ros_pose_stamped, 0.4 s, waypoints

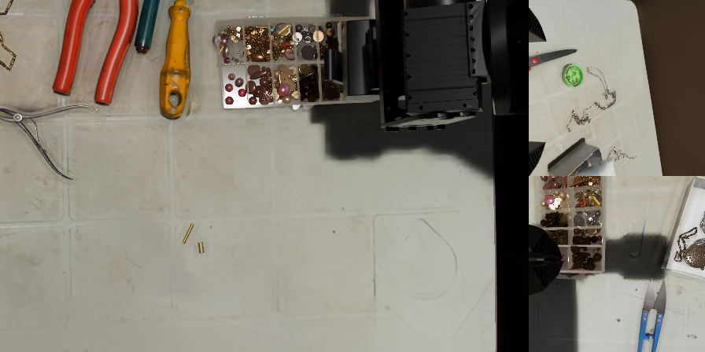R 391 -152 31, 0 0 -100, 4 -100 0, 2. L 471 339 155, 79 -21 -58, -27 -96 -2, 94. Camera 311 -3 727, -1 -9 -100, 0 -100 9
right_pose: {position: {x: 0.3909, y: -0.1517, z: 0.0312}, orientation: {x: 1.000, y: 0.021, z: 0.002, w: 0.002}}
right_gripper: {position: 0.0017}
left_pose: {position: {x: 0.4710, y: 0.3385, z: 0.1551}, orientation: {x: 0.881, y: -0.123, z: 0.454, w: 0.054}}
left_gripper: {position: 0.0944}

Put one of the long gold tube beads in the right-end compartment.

right_pose: {position: {x: 0.3912, y: -0.1512, z: 0.0318}, orientation: {x: 1.000, y: 0.021, z: 0.002, w: 0.001}}
right_gripper: {position: 0.0103}
